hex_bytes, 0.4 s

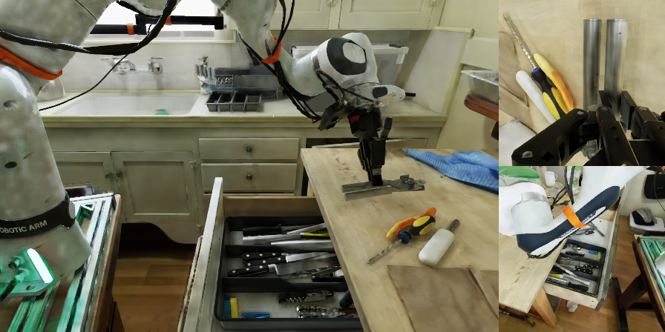R 287 332 581, 11 81 -58, 11 57 82, 17. Camera 382, 0 45 89, 100 -1 0

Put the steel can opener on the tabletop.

7FC85E87A8037F9802FFF
